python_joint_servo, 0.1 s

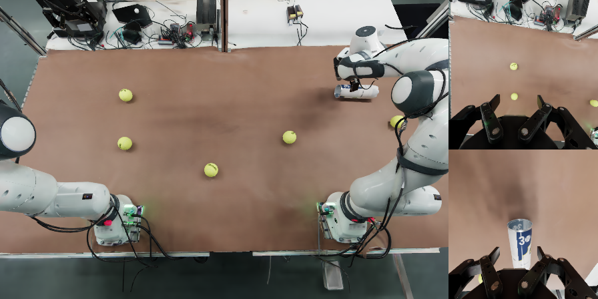R joints -8 30 0 -105 -27 134 -75, 636 -670 102, -2 -34 -94, 100 -4 -1, 85. L joints 0 0 -2 -87 -2 90 -9, 564 507 499, 3 -4 -100, 13 -99 5, 85. Camera -97 16 1065, 35 0 -94, -1 -100 -1
right.servo_j([-0.136, 0.519, -0.003, -1.841, -0.479, 2.340, -1.303])
right.gripper.move(0.085)
left.servo_j([0.003, -0.001, -0.039, -1.517, -0.040, 1.573, -0.164])
left.gripper.move(0.085)

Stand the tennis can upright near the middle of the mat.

right.servo_j([-0.143, 0.572, -0.015, -1.836, -0.497, 2.393, -1.287])
